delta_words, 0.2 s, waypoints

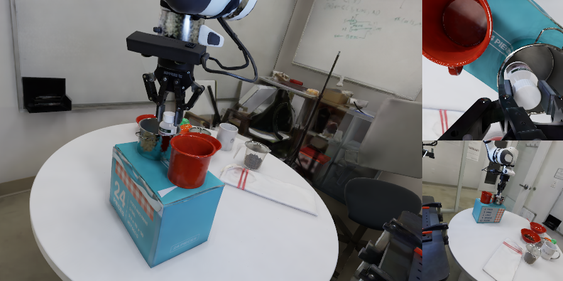R -48 209 534, 4 100 0, -97 4 23, 34. Camera 464, 10 41 91, 97 -23 0

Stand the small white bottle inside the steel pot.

R left 14 down 15 away 2 cw 1 tipleft 2 close 34
